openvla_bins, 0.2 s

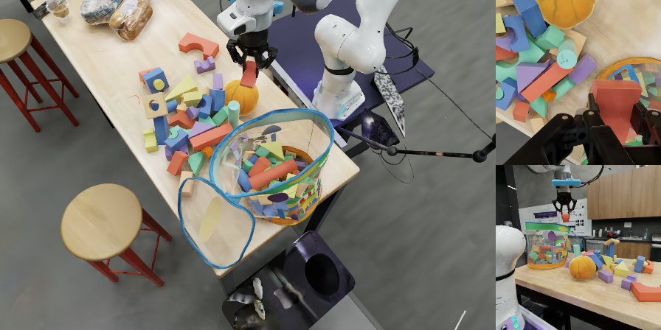R 9 -263 981, -4 51 86, 97 23 -10, 29. Camera 1073, 0 -46 -89

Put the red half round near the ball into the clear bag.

133 160 96 129 125 125 1
